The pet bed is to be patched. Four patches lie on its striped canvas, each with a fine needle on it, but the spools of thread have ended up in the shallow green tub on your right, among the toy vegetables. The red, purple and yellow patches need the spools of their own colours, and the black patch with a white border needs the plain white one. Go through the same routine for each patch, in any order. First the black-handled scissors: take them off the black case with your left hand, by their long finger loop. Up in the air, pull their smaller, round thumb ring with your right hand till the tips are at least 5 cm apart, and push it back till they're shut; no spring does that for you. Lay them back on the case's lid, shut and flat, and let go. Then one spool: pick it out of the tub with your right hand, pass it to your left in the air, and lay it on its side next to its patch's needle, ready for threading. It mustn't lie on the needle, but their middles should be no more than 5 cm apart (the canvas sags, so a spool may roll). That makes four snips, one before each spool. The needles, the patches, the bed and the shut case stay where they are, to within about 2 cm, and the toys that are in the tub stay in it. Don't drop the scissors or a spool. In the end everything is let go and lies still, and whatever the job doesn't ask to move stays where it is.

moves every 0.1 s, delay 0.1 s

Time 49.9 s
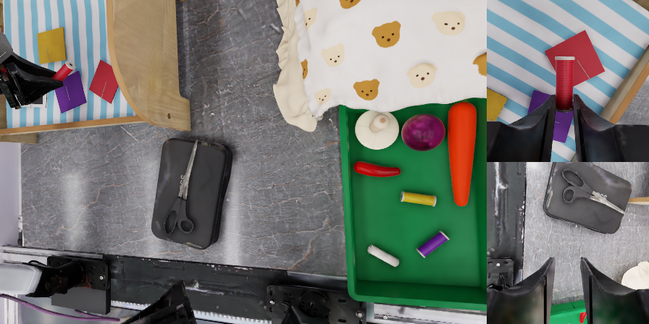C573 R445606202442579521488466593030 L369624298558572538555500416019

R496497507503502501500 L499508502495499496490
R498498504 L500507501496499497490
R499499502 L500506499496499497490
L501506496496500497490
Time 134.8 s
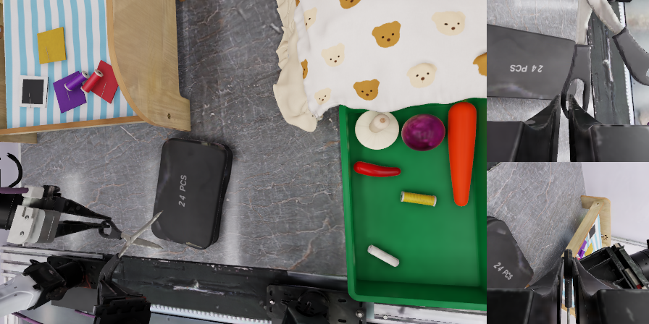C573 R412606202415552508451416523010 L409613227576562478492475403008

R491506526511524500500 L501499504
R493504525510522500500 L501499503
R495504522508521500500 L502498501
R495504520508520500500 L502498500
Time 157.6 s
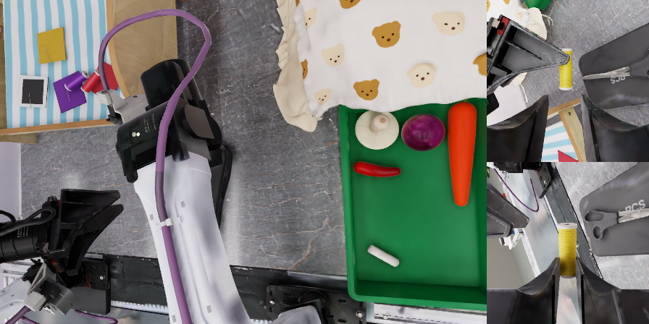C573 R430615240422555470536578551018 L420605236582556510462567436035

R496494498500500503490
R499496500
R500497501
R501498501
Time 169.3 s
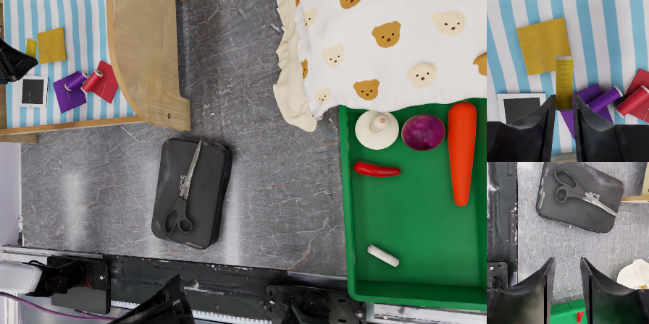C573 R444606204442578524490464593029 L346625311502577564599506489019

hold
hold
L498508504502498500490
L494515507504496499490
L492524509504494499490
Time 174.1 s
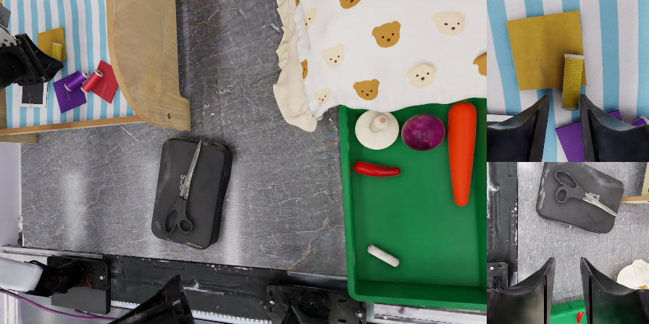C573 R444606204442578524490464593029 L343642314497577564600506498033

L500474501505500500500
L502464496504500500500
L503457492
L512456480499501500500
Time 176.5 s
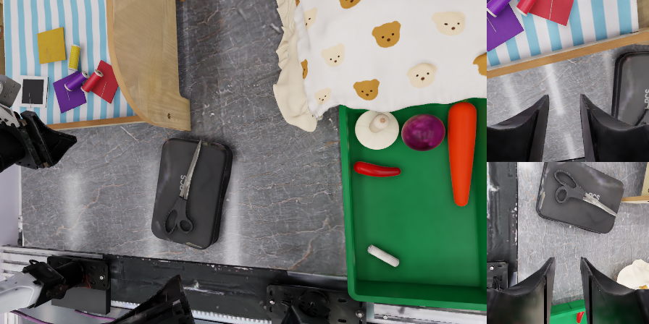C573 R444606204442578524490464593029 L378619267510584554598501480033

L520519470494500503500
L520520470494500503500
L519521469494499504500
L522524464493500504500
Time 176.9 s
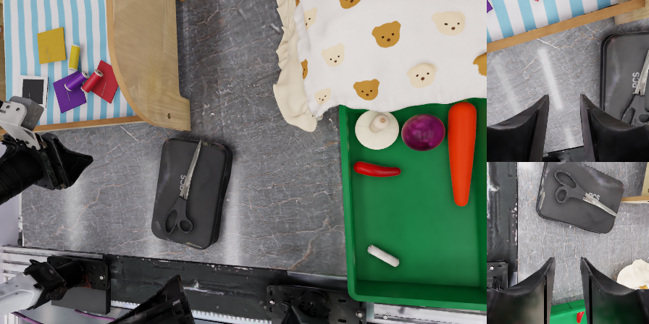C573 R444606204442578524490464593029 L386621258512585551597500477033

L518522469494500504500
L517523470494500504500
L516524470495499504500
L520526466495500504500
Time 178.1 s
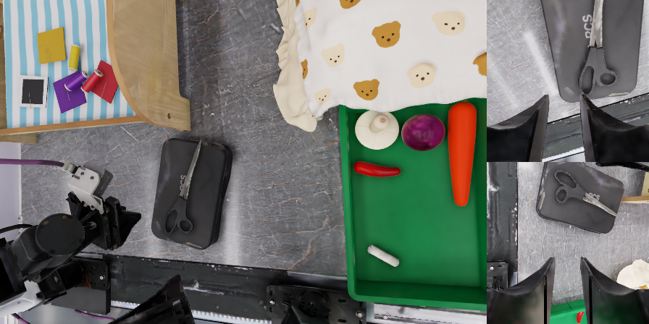C573 R444606204442578524490464593029 L406632230517590540595496469033

L513533483498499506500
L510531488499499505500
L506529493499498505500
L503529495500498505500
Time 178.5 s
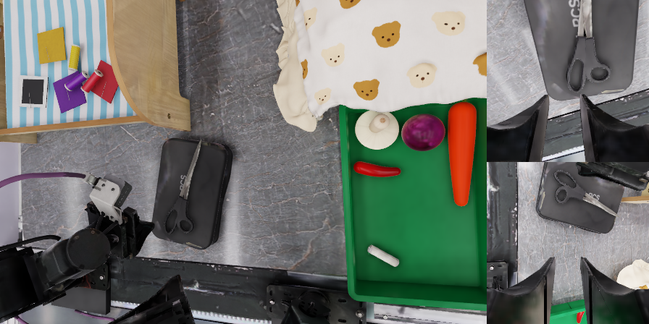C573 R444606204442578524490464593029 L410637225517591538595496468033

L502528496500498506500
L501527496500499506500
L500524497500499506500
L499525498500499506500
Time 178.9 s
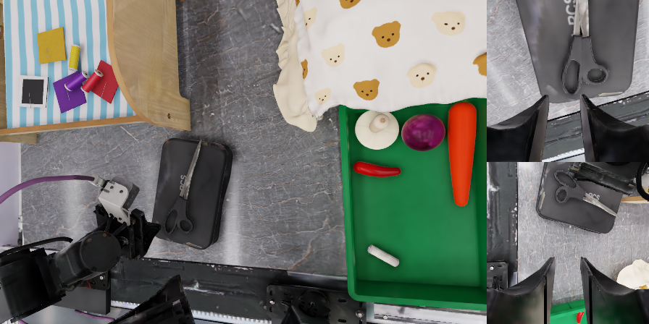C573 R444606204442578524490464593029 L411640223516591538595496469033

L498525498500500506500
L497526498500500506500
L496524498500500506500
L497520499500500506500
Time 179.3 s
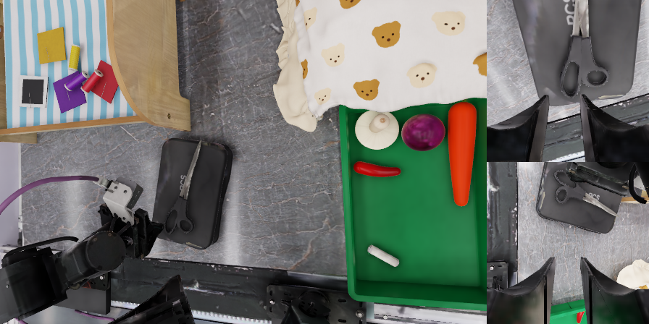C573 R444606204442578524490464593029 L412643223517591538595495470033

L497518499500500506500
L497517499500500506500
L497518499500500507500
L496516498500500506500
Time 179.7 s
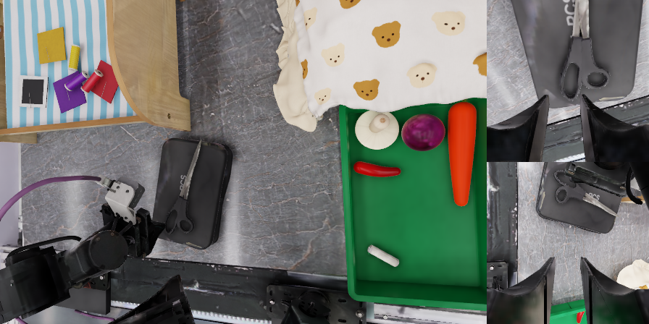C573 R444606204442578524490464593029 L412644223516591538595496470034

L496511499500500504500
L497503500
hold
L501498501
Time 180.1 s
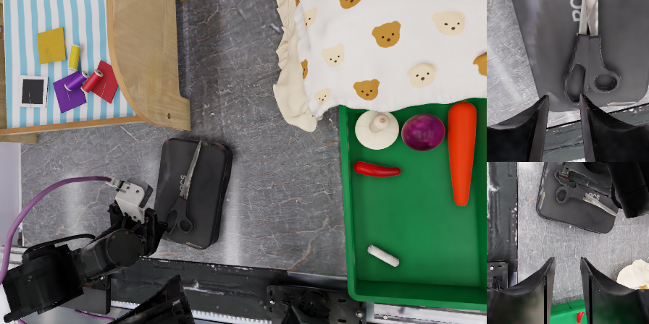C573 R444606204442578524490464593029 L411648223512592538595501469034

L501498501
L501498500
L501498500
L501498500
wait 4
L494492511501499500500
L488486521502499499500
L482479531504499499500
L478473537505499499500
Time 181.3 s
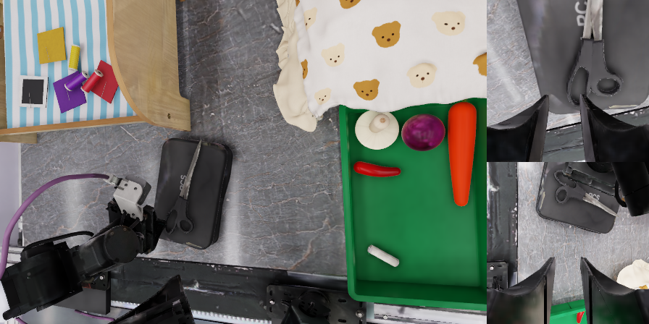C573 R444606204442578524490464593029 L409647225511592539596501472034

L479469537505501498500
L480469537505502499500
L479471536505503500500
L479472535504503500500
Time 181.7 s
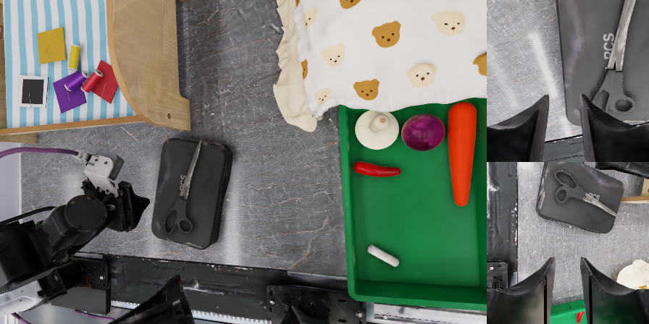C573 R444606204442578524490464593029 L403640238510589544597500477034

L485478525503504500500
L485478526503504499500
L484478527503504499500
L482475533504504498500
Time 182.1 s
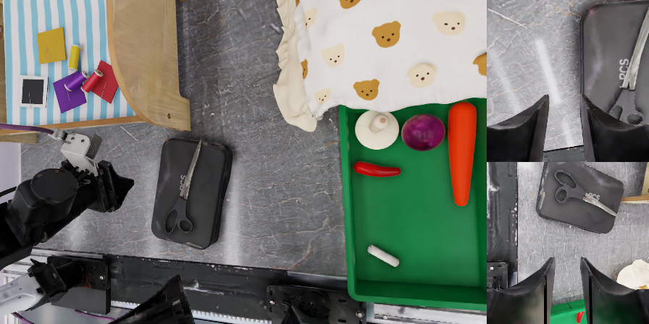C573 R444606204442578524490464593029 L397636246509587548598502478034

L485478528504503498500
L486479528504504498500
L487480529504505498500
L485477536505504497500
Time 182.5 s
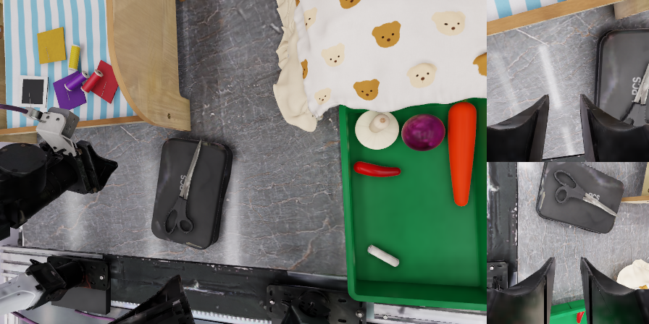C573 R444606204442578524490464593029 L390631256508586551598502480034

L488481532504504498500
L489485533504504498500
L489489534503504498500
L486489540504504498500
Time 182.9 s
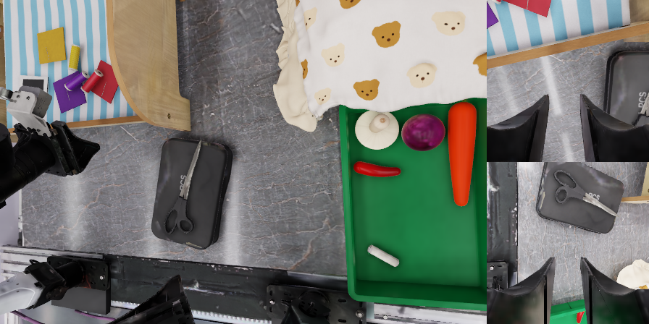C573 R444606204442578524490464593029 L385626265508584554598502482034

L489489535504503498500
L490489536506504498500
L490489538506504498500
L486488544507504497500
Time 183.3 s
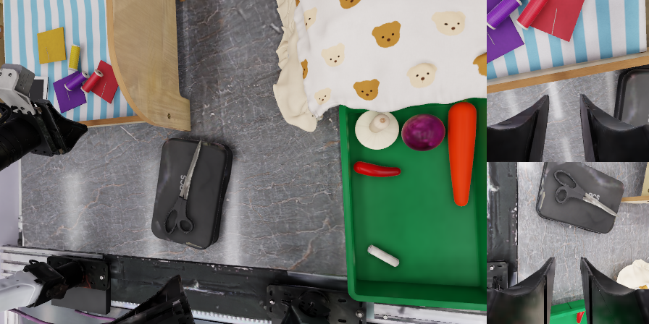C573 R444606204442578524490464593029 L379624275507582556599502484034

L488489539506503497500
L488491539506503497500
L489491540506504497500
L486490546507504497500
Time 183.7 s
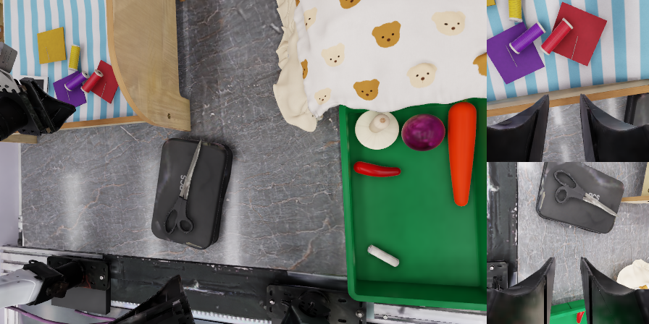C573 R444606204442578524490464593029 L373622284506580559599502487034

L488492539507504498500
L487492539507503498500
L488492541507504498500
L485491548509503497500
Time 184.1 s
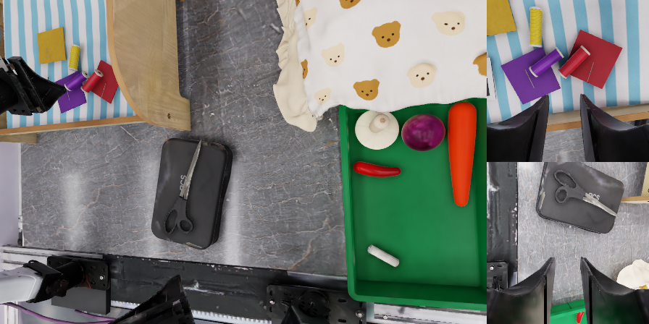C573 R444606204442578524490464593029 L367622295506578562599502488034

L487493541508503497500
L486496537507503498500
L491495534507504498500
L492493535507504498500
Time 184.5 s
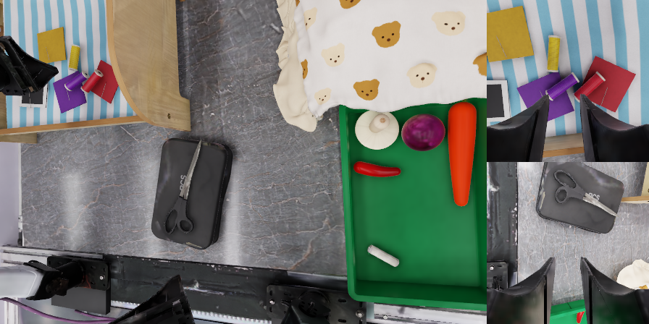C573 R444606204442578524490464593029 L362622304505576565600501490034

L492495532507504498500
L494495525506504498500
L497497521506504498500
L499497520505504498500
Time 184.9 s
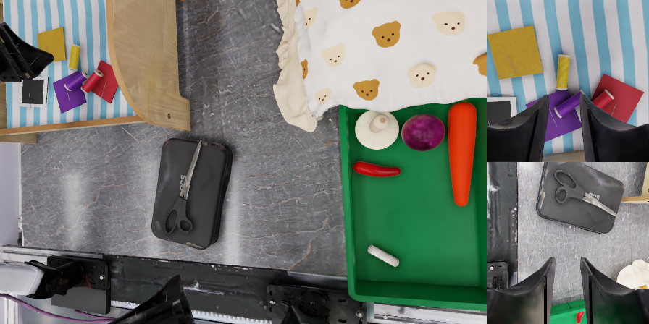C573 R444606204442578524490464593029 L359623311506574567600501491034

L499497520506504498500
L498498520505504498500
L498498518505504499500
L500500515505504499500
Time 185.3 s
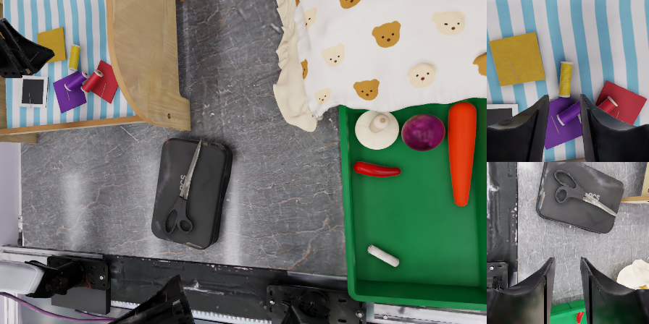C573 R444606204442578524490464593029 L358624313506573568600500491034

L501501514505504499500
L502501512505504499500
L502502510503504499500
L502504507502504499500
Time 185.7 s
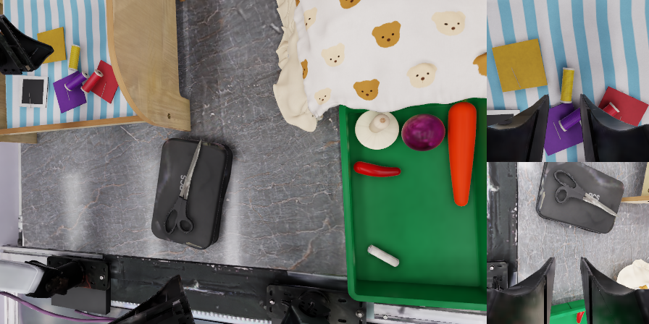C573 R444606204442578524490464593029 L357624315506572569600500491034

L502505506501504499500
L502505506501504499500
L502505506501504499500
L501505506501504499500
L501505505501503499500
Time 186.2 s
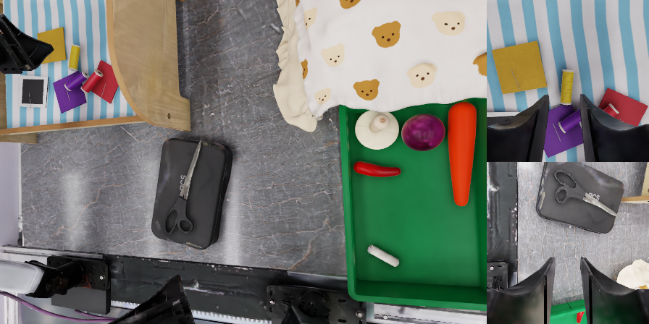C573 R444606204442578524490464593029 L357624316507571570599500490034

L501503504
L501501502
hold
L500502499
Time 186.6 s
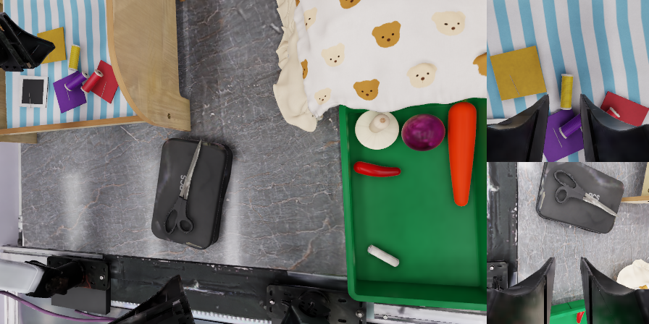C573 R444606204442578524490464593029 L357624318509570571599499487034

L500502498
L500502498
hold
hold
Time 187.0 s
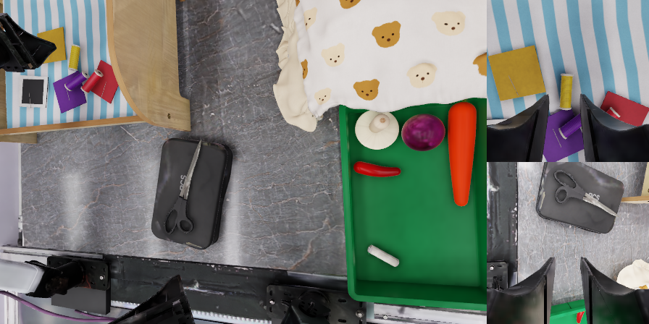C573 R444606204442578524490464593029 L358625317510570570599499487034

hold
L500505499502501500500
L501510499503503500500
L501516499505504500500
L502511501508505499500
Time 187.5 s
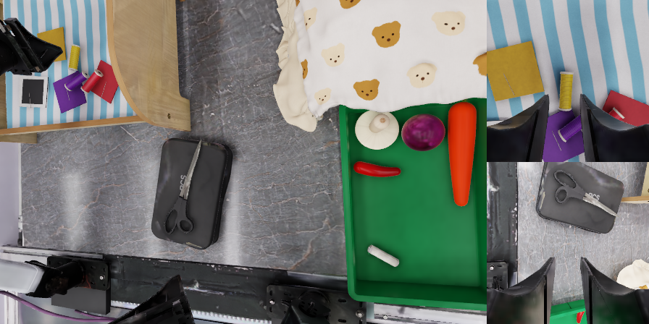C573 R444606204442578524490464593029 L358629317510571569599499487034

L502503505510505499500
L501495507510504499500
L501488509509503499500
L501488509508502499500
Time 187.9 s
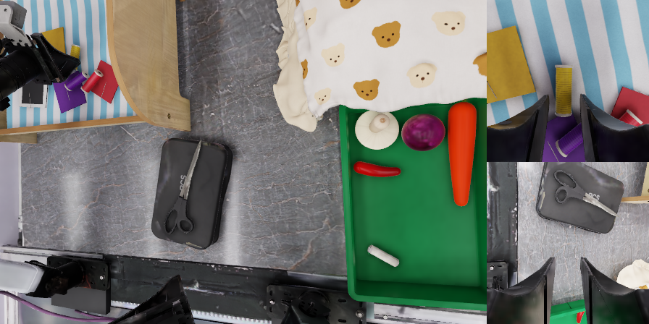C573 R444606204442578524490464593029 L358641315512572568598499483034

L501488506506502499500
L500493504503501499500
L500496502
L500498502501501500500
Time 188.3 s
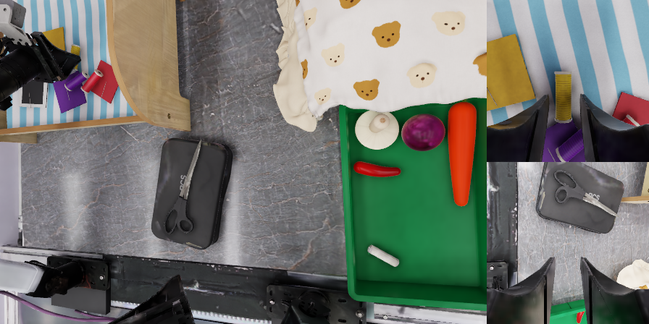C573 R444606204442578524490464593029 L358641316514570570598499481034

L500499502
L500503502500501500500
L500506502
L500506502499500500500
L500505501
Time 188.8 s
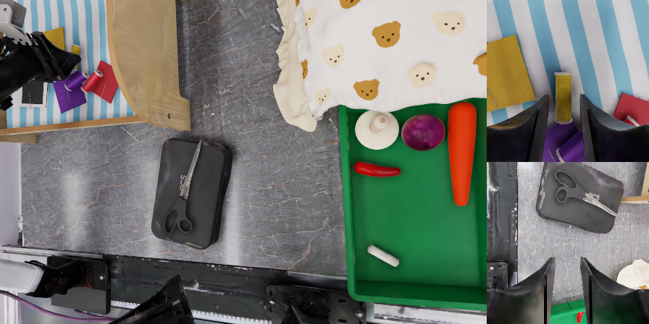C573 R444606204442578524490464593029 L358641317514570570598500481034

L500503501
hold
hold
hold
L500500501500500500474
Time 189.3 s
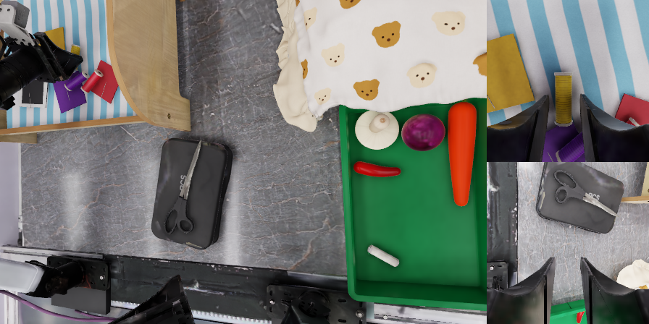C573 R444606204442578524490464593029 L358642317514570570598500481034

L500500501500500500474
L500499501500500500481
L500498501500500500491
L500498501500500500491
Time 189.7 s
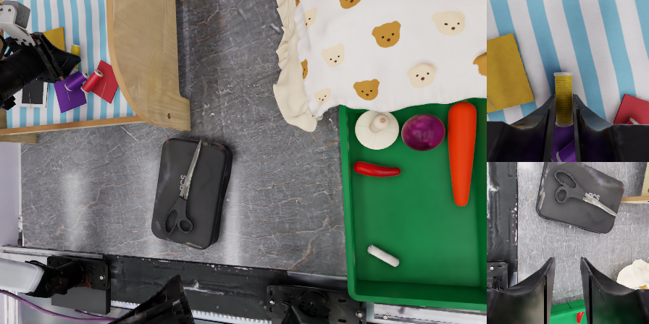C573 R444606204442578524490464593029 L358642317514571570598500481017

L500498501500500500491
hold
L500498501
L500493501
L500488501
L499482502501503500490
L498478503502506501490
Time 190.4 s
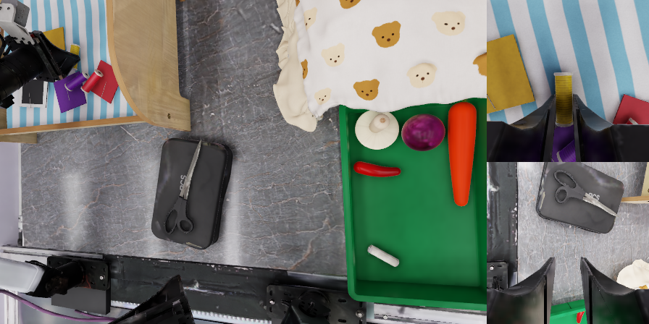C573 R444606204442578524490464593029 L358641317514571569598500481017

L496481503503512503490
L494484503503518504490
L494489502504523506490
L494492502505527506490
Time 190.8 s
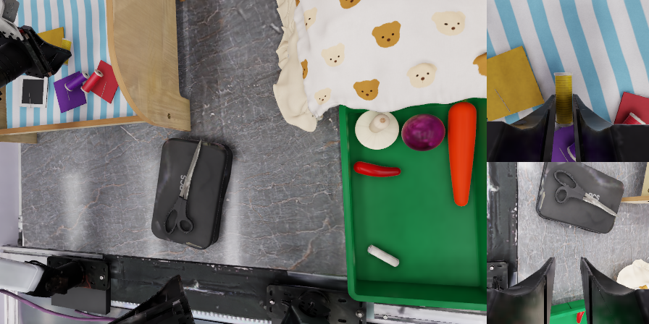C573 R444606204442578524490464593029 L357637319519570569596502472017

L496495502505530507490
L498497503505532507490
L498496503506532507490
L499495502506533507490
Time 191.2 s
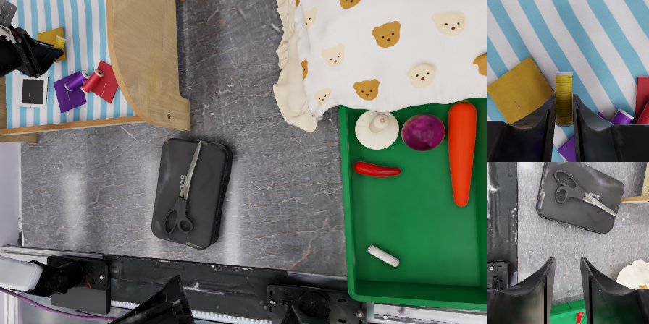C573 R444606204442578524490464593029 L353636320531569566586509450017

L499495500506533507490
L500495500506533507490
L500496498505533506490
L500498496504534506490
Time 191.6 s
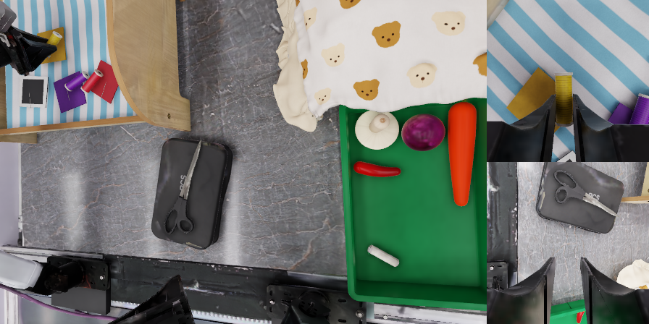C573 R444606204442578524490464593029 L351635323543568559568518429017

L500499495504533506490
L501500493503533505490
L503505490501528504490
L505508489499525502490
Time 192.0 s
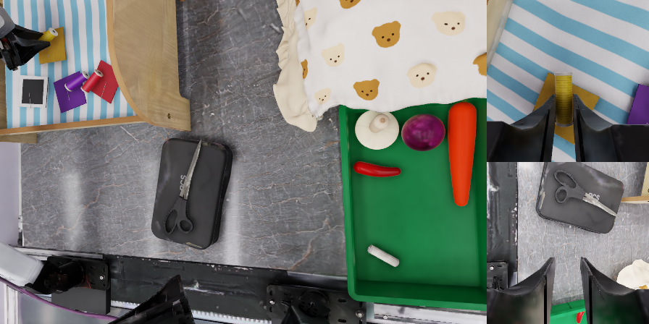C573 R444606204442578524490464593029 L348634325553568550545527415017

L507512486497518500490
L508512487496513498490
L507511487495508497490
L507507490496506497490
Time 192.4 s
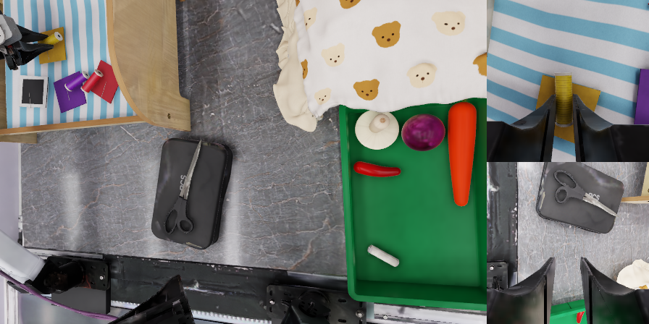C573 R444606204442578524490464593029 L348638324558571541530528409017

L506505493497504497490
L506505494497503496490
L506505494497502496490
L505503494497502496490
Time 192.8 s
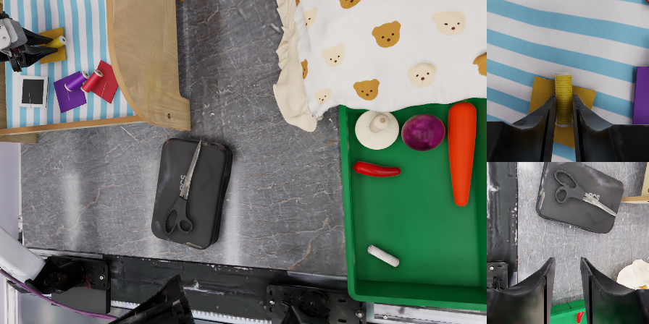C573 R444606204442578524490464593029 L348640324558572538528526408017

L505501495498502496490
L505499495498502496490
L505498495499502496490
L505497495499502496490
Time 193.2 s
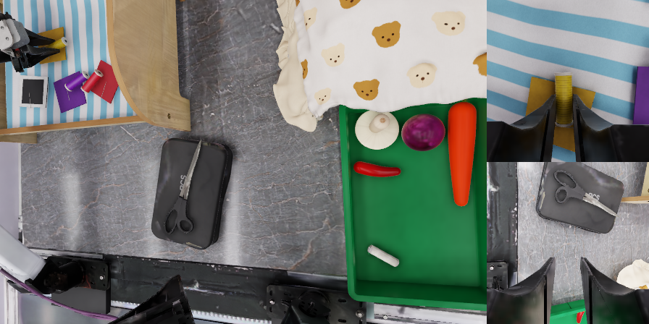C573 R444606204442578524490464593029 L348642324559572537528525407017

L505498494499502496490
L505498495499502497490
L504499495
L503499496
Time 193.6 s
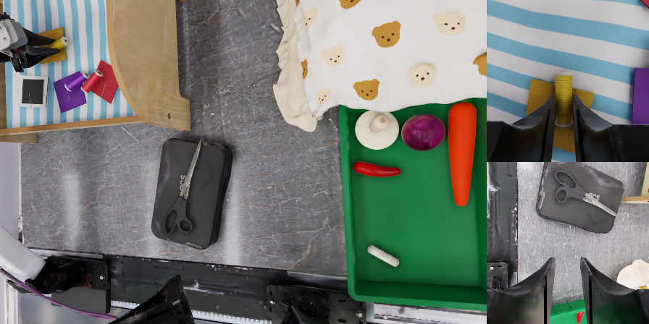C573 R444606204442578524490464593029 L349641323561571536527524407017

L502500497
L501500497
L500500498
hold
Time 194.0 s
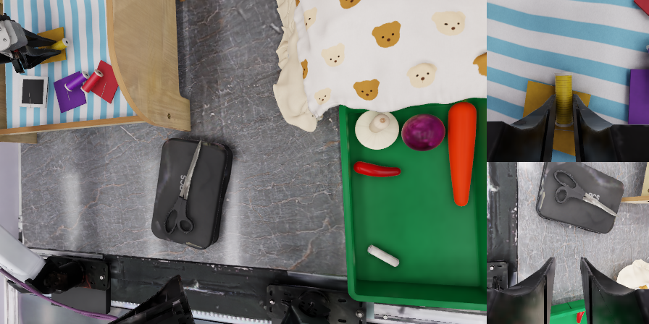C573 R444606204442578524490464593029 L349641323562570535527523407017

hold
hold
hold
hold
hold
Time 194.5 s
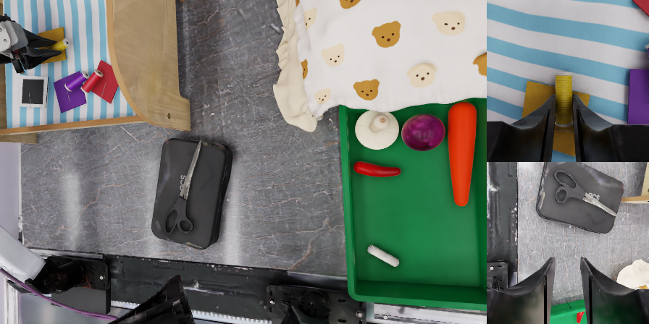C573 R444606204442578524490464593029 L349641322562570535527523407017

hold
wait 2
L500499499499499500516
L500499500499499500516
L500499500499499500514
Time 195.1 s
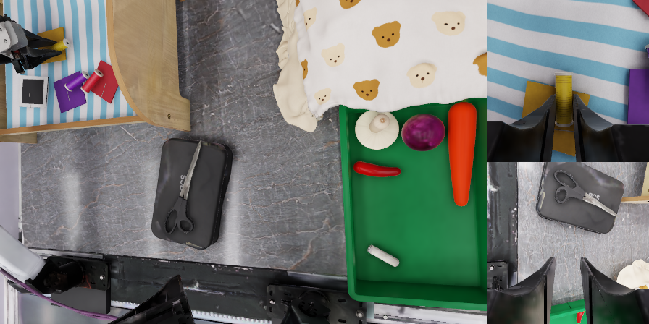C573 R444606204442578524490464593029 L349641322562570535527523406024

L500498501
L500497502
L499497502
L499497503
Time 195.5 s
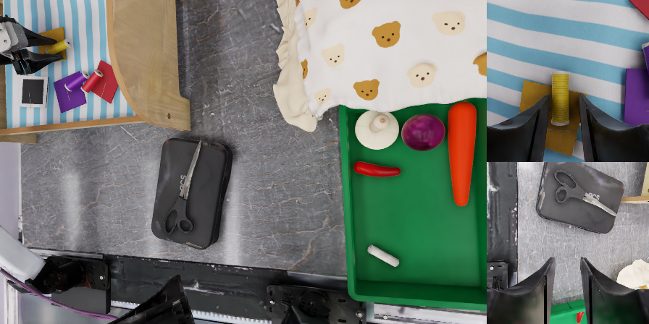C573 R444606204442578524490464593029 L349642322562571534527522406032

L499497503
L499497503
L499498503
L499499502
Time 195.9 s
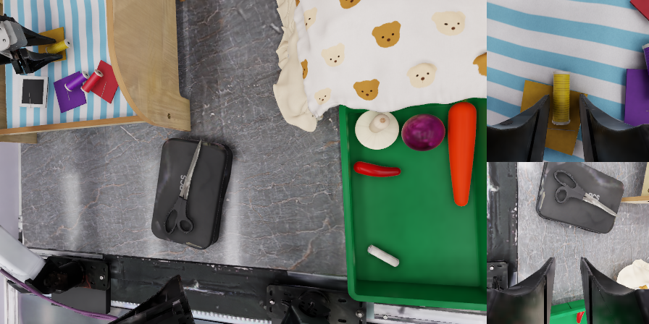C573 R444606204442578524490464593029 L349641322562570535527522406032

L500497501501500501500
L500494501502500501500
L500486500503500501500
L499478499505500501500
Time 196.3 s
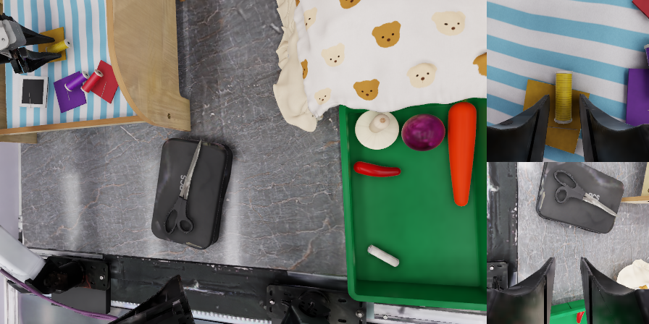C573 R444606204442578524490464593029 L349641322561571535528523407032

L500467490504500501500
L501457482503499500500
L507459470500497500500
L512469460495495500500
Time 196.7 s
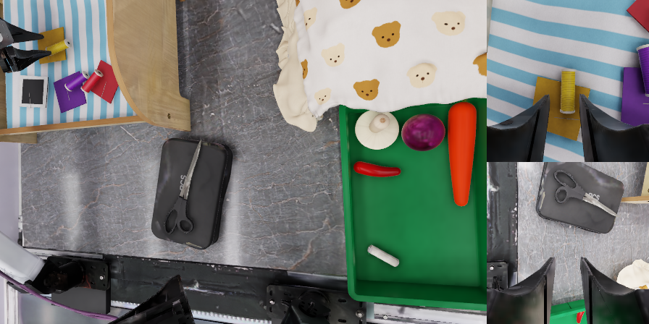C573 R444606204442578524490464593029 L349631321561569539528527408032

L515484458492494499500
L520492461492492500500
L525499462491490500500
L526501463492488500500
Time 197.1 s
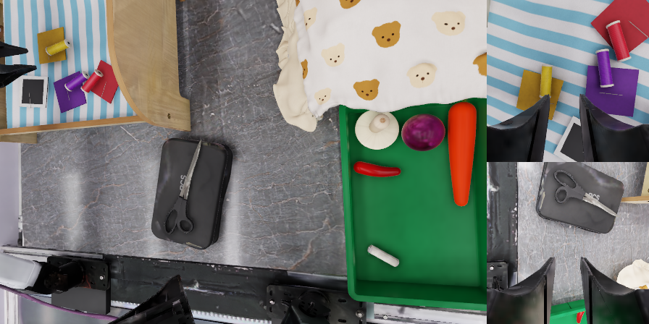C573 R444606204442578524490464593029 L352623308558571539533522408032

L520499475495489500500
L519498477497488501500
L519500477497486501500
L523505470494485501500
